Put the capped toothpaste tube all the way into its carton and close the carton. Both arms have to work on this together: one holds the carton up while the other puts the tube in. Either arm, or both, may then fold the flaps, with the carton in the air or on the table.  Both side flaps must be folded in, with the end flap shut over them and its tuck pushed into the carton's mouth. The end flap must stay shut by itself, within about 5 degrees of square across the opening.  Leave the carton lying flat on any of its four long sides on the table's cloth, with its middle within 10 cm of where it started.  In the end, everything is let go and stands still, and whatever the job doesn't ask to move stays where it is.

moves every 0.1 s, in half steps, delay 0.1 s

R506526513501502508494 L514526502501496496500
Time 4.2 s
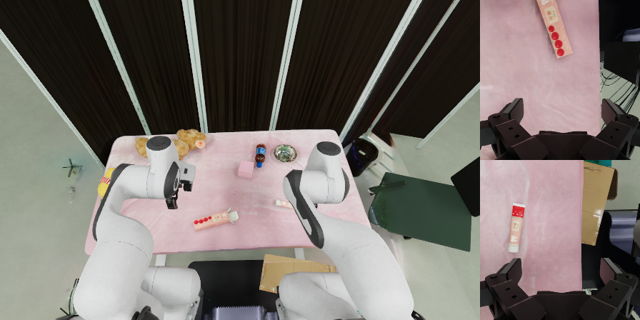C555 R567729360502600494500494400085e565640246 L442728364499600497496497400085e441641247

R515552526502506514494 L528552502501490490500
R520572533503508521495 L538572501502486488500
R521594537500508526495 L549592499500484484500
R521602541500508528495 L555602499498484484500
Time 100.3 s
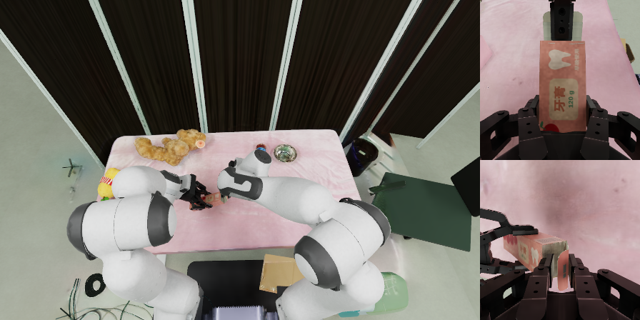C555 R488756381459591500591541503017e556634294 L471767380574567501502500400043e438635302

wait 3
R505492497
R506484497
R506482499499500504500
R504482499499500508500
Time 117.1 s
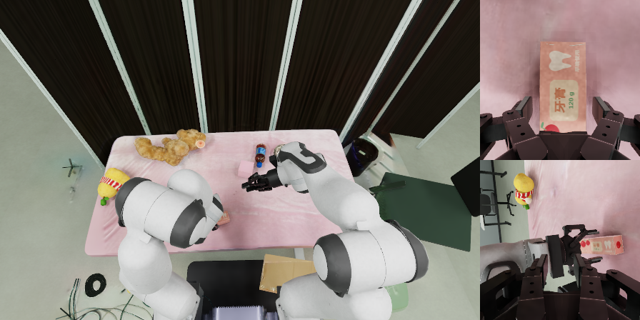C555 R510737381417556497556583502030e567633285 L475795368528596506529498404066e454638310

L500410498
L495390491
L492382483501496494500
L489382476499496494500
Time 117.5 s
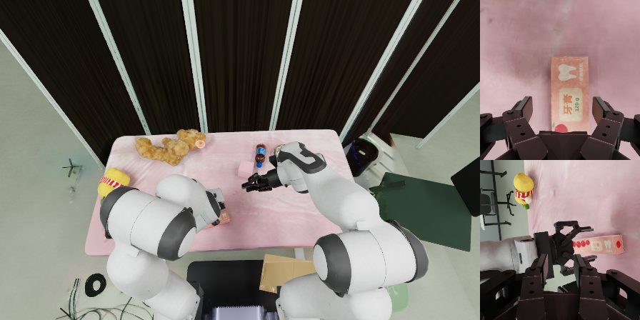C555 R510737381417556497556583502030e567633285 L477781371526596507528499404066e447635297

L487416474499498494500
L487450474
L491482475
L493502475
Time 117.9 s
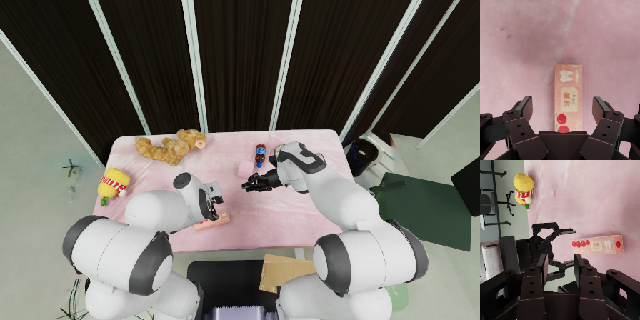C555 R510737381417556497556583502030e567633285 L476772370529595509529500404066e440633286

L495508479494500503500
L496506483494500503500
L495504489
L497502494
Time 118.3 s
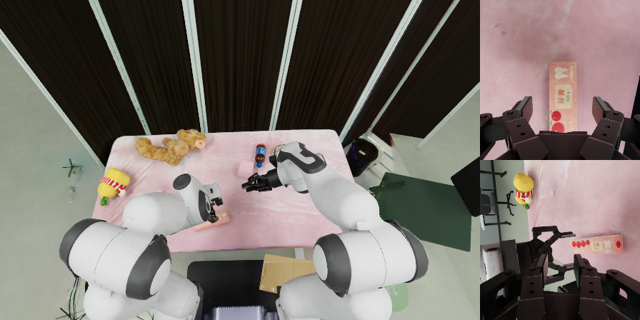C555 R510737381417556497556583502030e567633285 L476773368528596507529498404066e440633285

hold
hold
hold
hold
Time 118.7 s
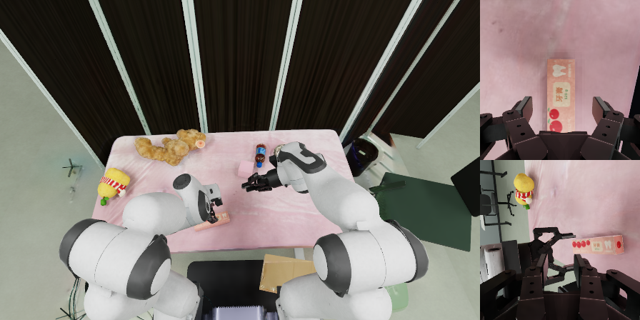C555 R510737381417556497556583502030e567633285 L475773368528596506529498404066e440633284

hold
hold
hold
hold
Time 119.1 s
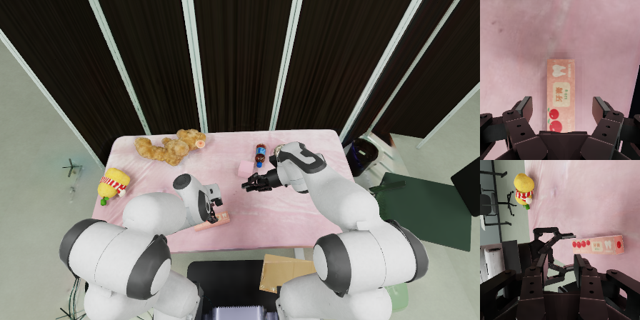C555 R510737381417556498556583502030e567633285 L475773368528596506529498404066e440633284

hold
hold
hold
hold
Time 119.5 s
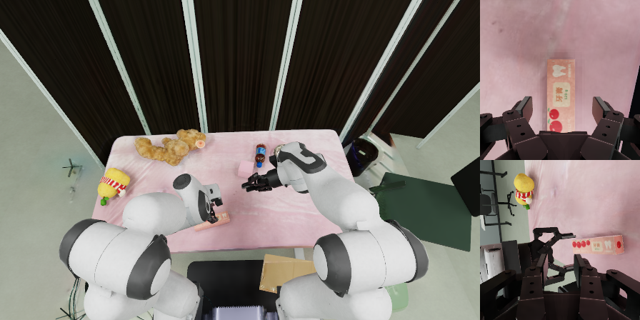C555 R510737381417556497556583502030e567633285 L475773368528596506529498404066e440633284

hold
hold
hold
hold
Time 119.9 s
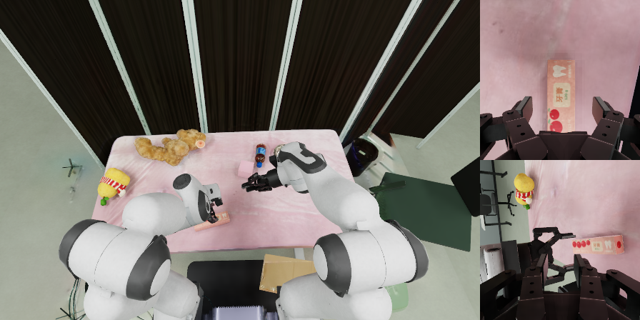C555 R510737381417556497556583502030e567633285 L476773368528596506529498404066e440633284

done
